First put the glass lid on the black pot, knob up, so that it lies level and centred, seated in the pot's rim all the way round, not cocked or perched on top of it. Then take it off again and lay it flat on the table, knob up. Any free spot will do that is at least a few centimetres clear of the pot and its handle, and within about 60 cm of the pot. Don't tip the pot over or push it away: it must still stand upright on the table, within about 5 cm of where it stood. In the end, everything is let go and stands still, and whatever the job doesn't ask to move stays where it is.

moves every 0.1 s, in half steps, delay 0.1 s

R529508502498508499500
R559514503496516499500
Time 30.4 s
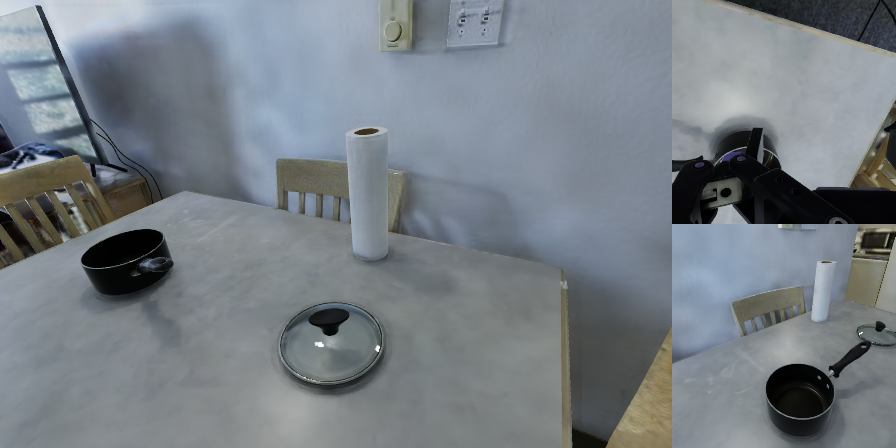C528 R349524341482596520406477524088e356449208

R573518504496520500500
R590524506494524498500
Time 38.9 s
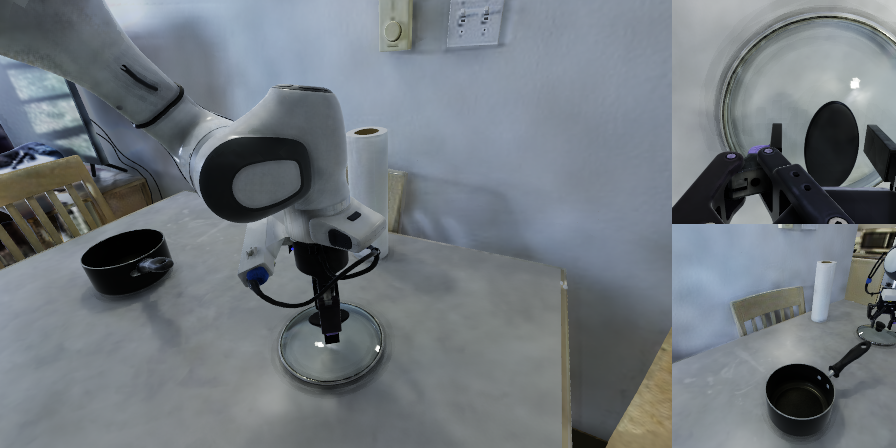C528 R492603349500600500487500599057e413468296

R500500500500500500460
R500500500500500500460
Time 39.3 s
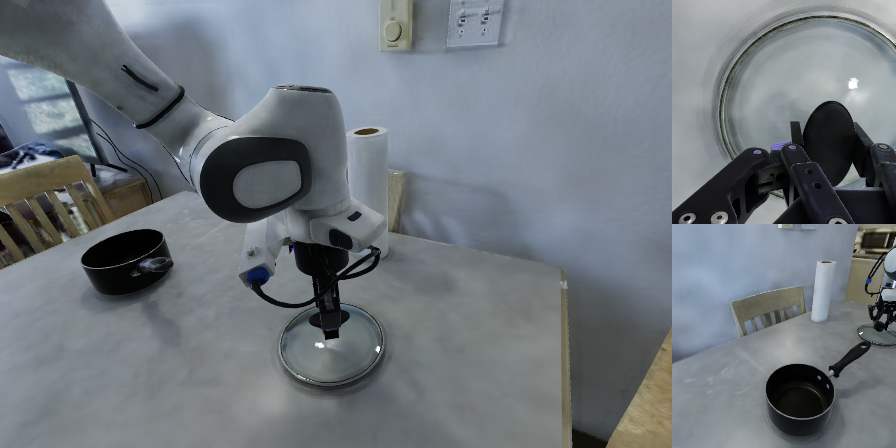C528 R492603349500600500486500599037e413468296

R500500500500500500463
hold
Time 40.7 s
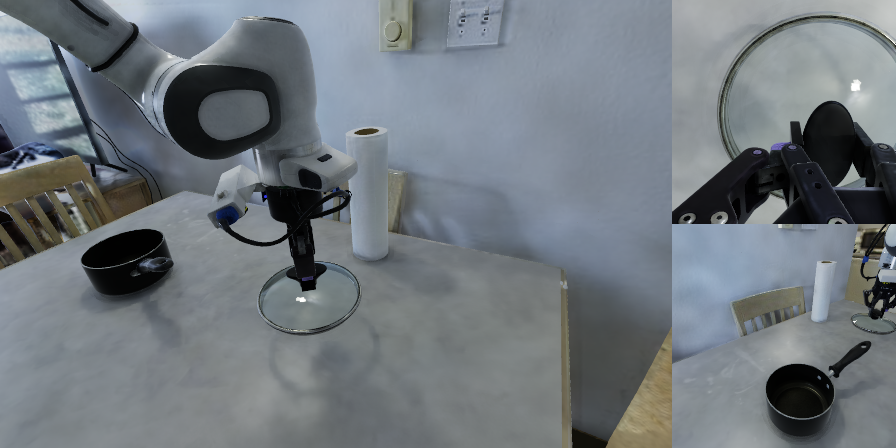C528 R483585359500600503484497599037e404458293

R379402514489504500490
R386412513490504498490
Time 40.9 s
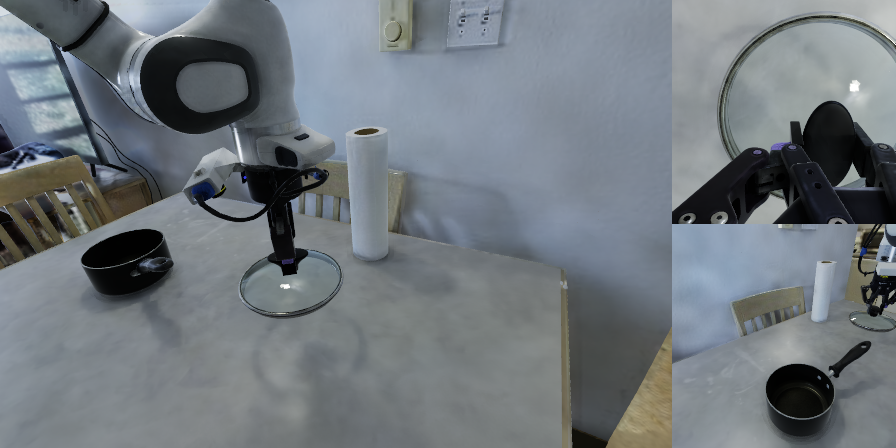C528 R475579363499600501484498599037e400455291

R397424506490504498490
R426444491490506498490
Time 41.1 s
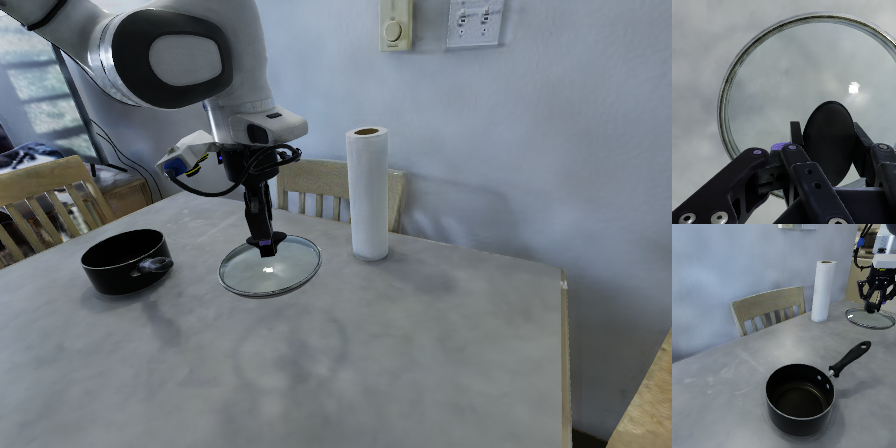C528 R467574367499600501484499599037e395452290

R428452492492506499490
R425454495492506499490
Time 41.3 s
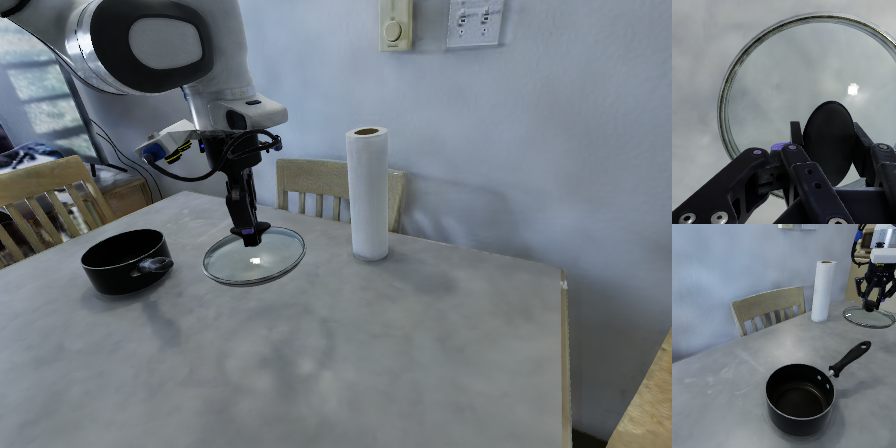C528 R462571369499600500484500599037e392450289

R415452504492504499490
R425456500492504499490
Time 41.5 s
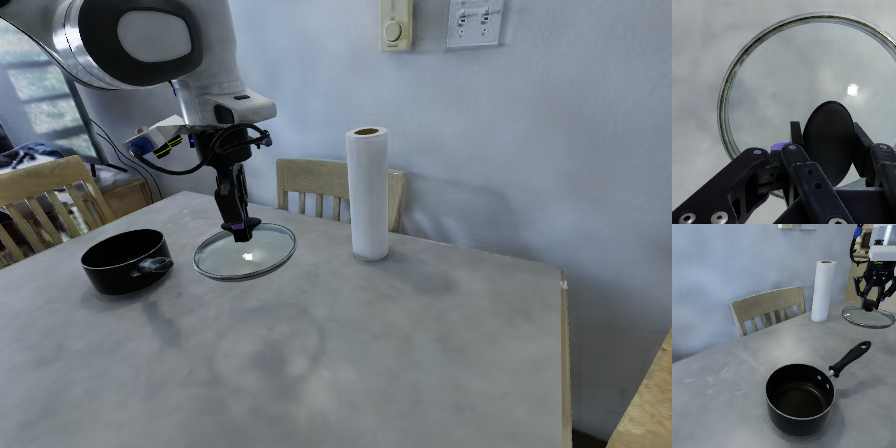C528 R458569370499600500484500599037e391449288

R421456504493504497490
R419458504491504496490
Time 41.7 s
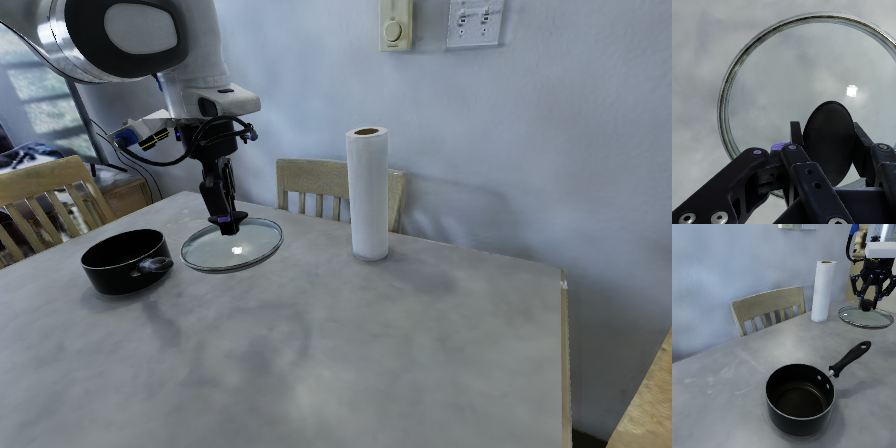C528 R452567373498600499484500599037e389448288

R412458507491504496490
R427464500493504497490
